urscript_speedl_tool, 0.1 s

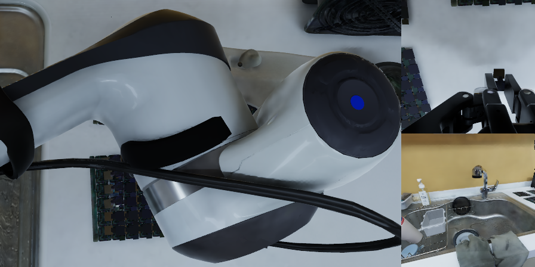R 136 657 103, 1 100 2, 99 0 -11, 15. Camera 699, 12 97 23, 99 -12 0

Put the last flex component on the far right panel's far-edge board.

speedl(in_tool([0.082, 0.003, 0.002, -0.04, 0.03, -0.69]), a=5)
rq_move(250)
